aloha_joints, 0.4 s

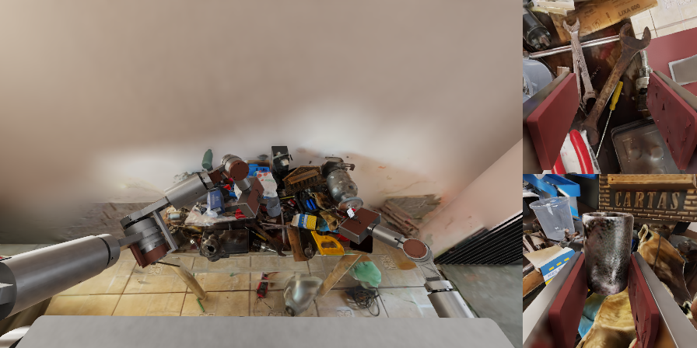R joints 100 -63 -93 -86 74 44 -58, 539 -331 196, 75 52 -41, 60 -80 8, 22. L joints -134 -99 147 -66 -50 82 48, 528 -1 208, -9 -41 -91, -97 24 -1, 41. Torso joints 364. Base. Camera 61 0 881, 73 1 -68, 1 -100 -1
[-2.341, -1.732, 2.562, -1.151, -0.867, 1.425, 0.843, 0.49, 1.739, -1.104, -1.627, -1.503, 1.284, 0.763, -1.008, 0.26, 0.364, 0.000, 0.000, 0.000]

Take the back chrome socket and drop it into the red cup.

[-2.341, -1.732, 2.562, -1.151, -0.867, 1.425, 0.843, 0.50, 1.698, -0.971, -1.505, -1.537, 1.391, 0.807, -0.990, 0.09, 0.364, 0.000, 0.000, -0.002]
